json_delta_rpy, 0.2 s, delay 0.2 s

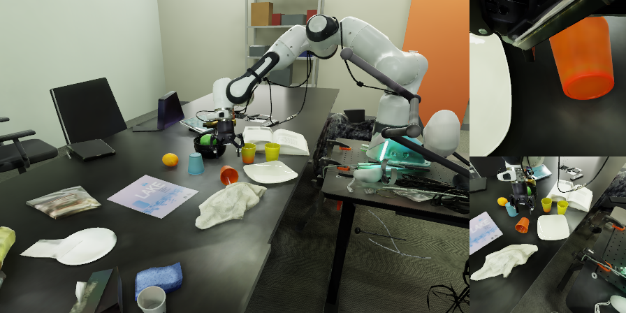R 622 131 87, -20 31 -93, 86 50 -2, 85. Camera 98 1264 614, 37 -85 -38, -92 -39 -1

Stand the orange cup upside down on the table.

{"arm": {"position": {"x": 1.1, "y": -2.0, "z": -4.3}, "rotation": {"roll": 2.7, "pitch": 1.4, "yaw": 0.1}}}
